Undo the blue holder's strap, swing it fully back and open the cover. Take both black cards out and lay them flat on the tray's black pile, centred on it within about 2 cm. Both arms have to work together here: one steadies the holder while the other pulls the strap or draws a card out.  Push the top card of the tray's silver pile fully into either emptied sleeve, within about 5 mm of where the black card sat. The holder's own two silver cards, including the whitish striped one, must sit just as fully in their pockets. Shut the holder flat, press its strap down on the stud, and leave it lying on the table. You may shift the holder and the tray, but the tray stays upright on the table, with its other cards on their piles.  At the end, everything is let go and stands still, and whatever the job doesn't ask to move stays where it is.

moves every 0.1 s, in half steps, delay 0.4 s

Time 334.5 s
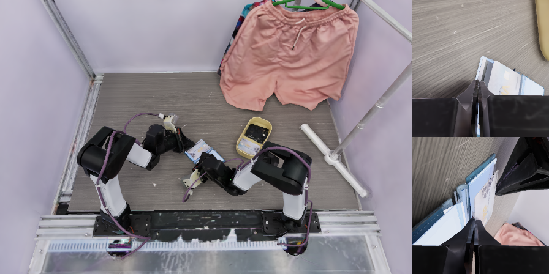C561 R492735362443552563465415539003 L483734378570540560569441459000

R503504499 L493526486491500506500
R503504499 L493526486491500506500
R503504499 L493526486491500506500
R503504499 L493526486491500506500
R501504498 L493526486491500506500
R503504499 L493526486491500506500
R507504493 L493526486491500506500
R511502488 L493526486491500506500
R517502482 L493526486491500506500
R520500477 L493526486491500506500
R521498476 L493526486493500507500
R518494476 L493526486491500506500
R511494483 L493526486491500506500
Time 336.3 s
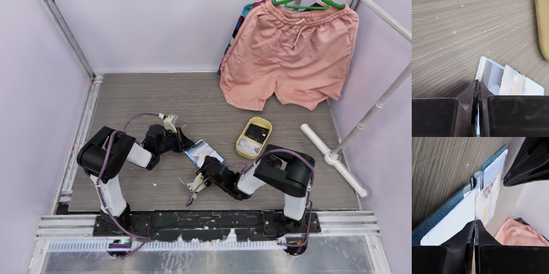C561 R496736358444553564464415539003 L483734378570540560569441459000

R508490484 L493526486491500506500
R505488489 L493526486491500506500
R500488493 L493526486493500507500
R498488496 L493526486493500507500
R498488496 L493526486491500506500
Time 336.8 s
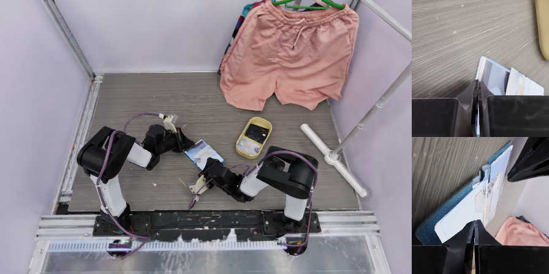C561 R498736356445553564464416539003 L483734378570540560569441459000

R498488496 L493526486491500506500
R497490498 L493526486491500506500
R496490499 L493526486491500506500
R492490502 L493526486491500506500
R492490502 L493526486491500506500
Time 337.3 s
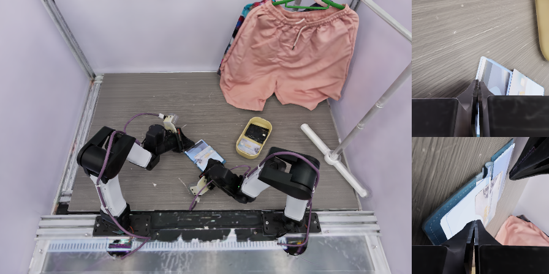C561 R499736355445554564463416539003 L483734378570540560569441459000

R492490502 L493526486491500506500
R492490502 L493526486491500506500
R492490502 L493526486491500506500
R492492502 L493526486491500506500
R493492503 L493526486491500506500
R493492503 L493526486491500506500
R493492503 L493526486493500507500
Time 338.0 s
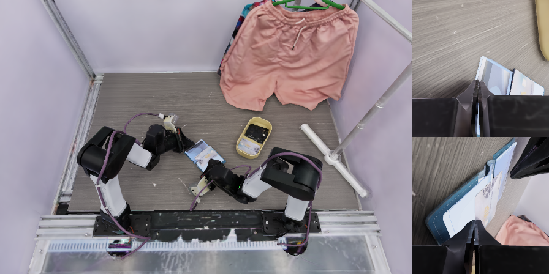C561 R499736355445555563463416540003 L483734378570540560569441459000

R496494502 L493526486491500506500
R496496502 L493526486491500506500
R497496501 L493526486491500506500
L493526486491500506500
L493526486491500506500
L493526486491500506500
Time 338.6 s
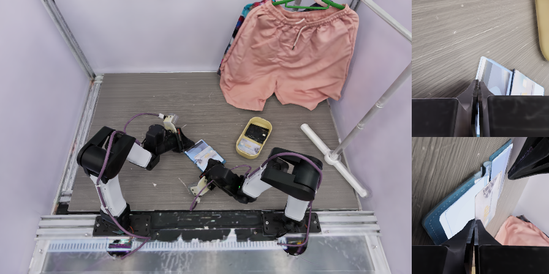C561 R499735355444554563464416540003 L483734378570540560569441459000

R499498502494500494500 L493526486491500506500
R497500501489500491500 L493526486491500506500
R497500501486500486500 L493526486491500506500
R497504501482500483500 L493526486491500506500
R502512497482500481500 L493526486493500507500
R508518496482500481500 L493526486493500507500
R512520496487502484500 L493526486491500506500
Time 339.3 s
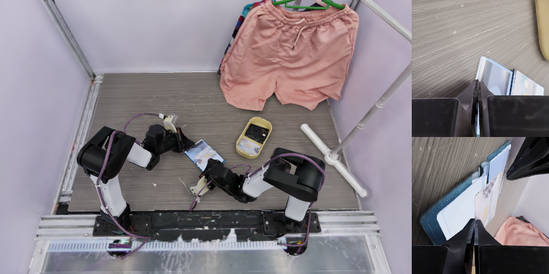C561 R498734355444555562463416540003 L483734378570540560569441459000

R513518499489502488500 L493526486491500506500
R512514501494502491500 L493526486491500506500
R507508504494502494500 L493526486491500506500
R504504505 L493526486491500506500
R504502505 L493526486491500506500
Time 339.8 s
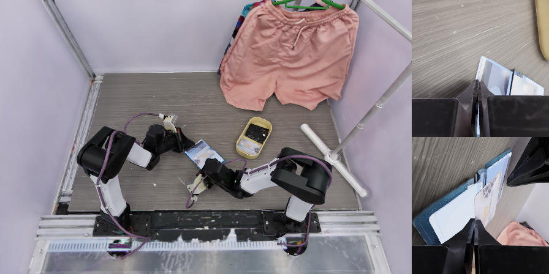C561 R497734354447562557458422546003 L483734378570540560569441459000

R505504503 L493526486491500506500
R503504502 L493526486491500506500
R503504502 L493526486491500506500
R503504502 L493526486491500506500
R503504502 L493526486491500506500
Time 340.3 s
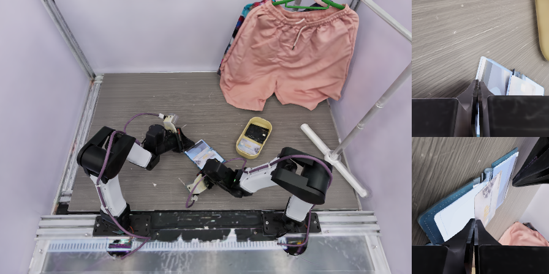C561 R497735354449565556456424548003 L483734378570540560569441459000

R503504502 L493526486491500506500
R503502502 L493526486491500506500
L493526486491500506500
L493526486493500507500
L493526486491500506500
L493526486491500506500
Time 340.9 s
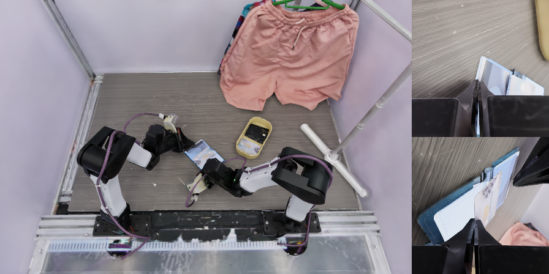C561 R498735354449565556456424548003 L483734378570540560569441459000

R500502500499500497500 L493526486491500506500
R500502500496500495500 L493526486491500506500
R500502500494500494500 L493526486491500506500
R502500501493500493500 L493526486491500506500
R500500500495500497500 L493526486493500507500
L493526486493500507500
R499500502 L493526486491500506500
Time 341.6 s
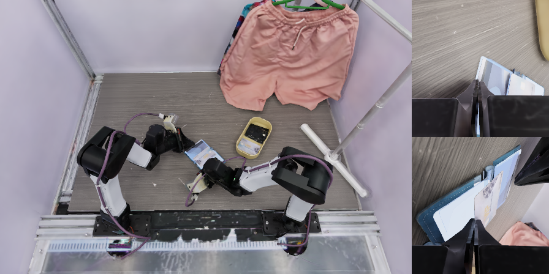C561 R498735354450567556455425549003 L483734378570540560569441459000

R496502507 L493526486491500506500
R492502509 L493526486491500506500
R489502512 L493526486491500506500
R487500516 L493526486491500506500
R482500519 L493526486491500506500
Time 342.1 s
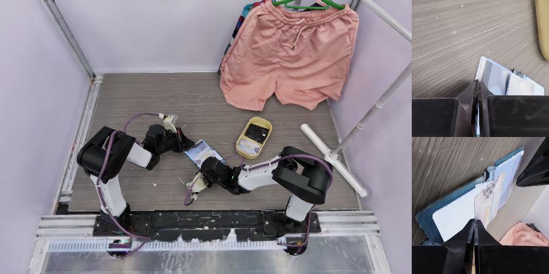C561 R498735354452569555453427551003 L483734378570540560569441459000

R483500518 L493526486491500506500
R486502507 L493526486491500506500
R490504501 L493526486491500506500
R490504501 L493526486491500506500
R490504501 L493526486491500506500
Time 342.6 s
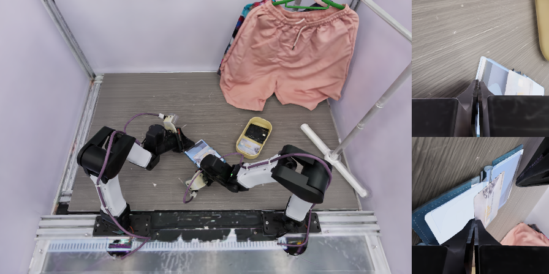C561 R497735356453570554454428552003 L483734378570540560569441459000

R490504501 L493526486491500506500
R491504499 L493526486491500506500
R494502498 L493526486491500506500
R497502498 L493526486491500506500
L493526486491500506500
L493526486491500506500
L493526486491500506500
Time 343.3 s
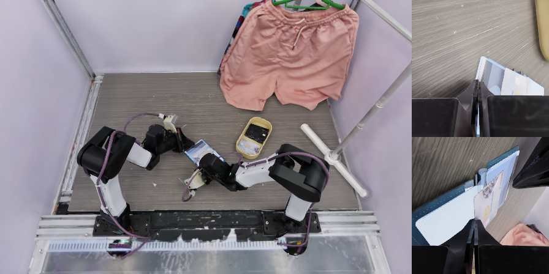C561 R496735357452569555455427552003 L483734378570540560569441459000

L493526486491500506500
L493526486491500506500
L493526486491500506500
L492526487491500506500
R496502502503498502500 L492526487493500507500
R492504504507498507500 L492526487493500507500
R493506507509500508500 L492526487493500507500
R493506507509500508500 L492526487491500506500
R496504509507500504500 L493526486491500506500
R496504509 L493526486491500506500
R495502511 L492526487491500506500
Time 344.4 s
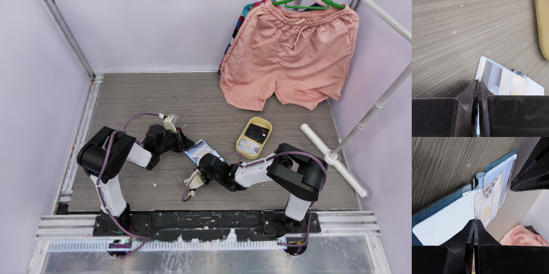C561 R495735358451567555455426550003 L483734378570539560569441459000

R489502512 L492526487491500506500
R491500511 L493526486491500506500
R489498512 L492526487491500506500
R489496512 L492526487493500507500
R487496513 L492526487491500506500
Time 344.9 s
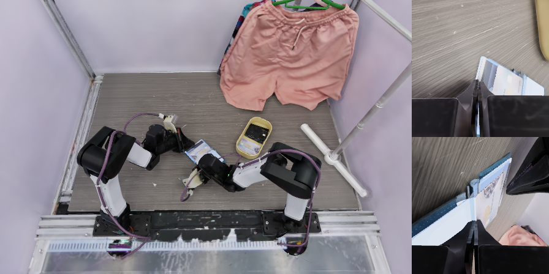C561 R493736360449564557457424548002 L483734378570539560569441459000

R486496514 L492526487491500506500
R488496511 L490526486491500506500
R492496509 L492526487491500506500
R494496506 L492526487491500506500
R495496504 L492526487491500506500
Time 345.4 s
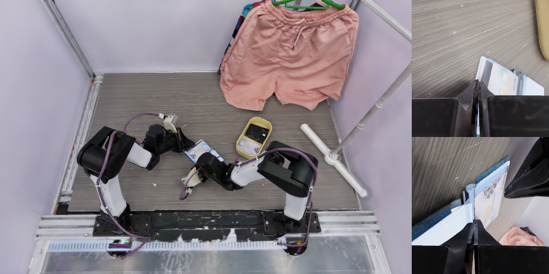C561 R492736361450564558456423547002 L483734378570539560569441459000

R495496504 L492526487491500506500
R495496504 L492526487491500506500
R495496504 L492526487491500506500
R495496504 L492526487491500506500
R496496502 L492526487491500506500
R496496502 L492526487491500506500
R496496502 L492526487491500506500
R496496502 L492526487491500506500
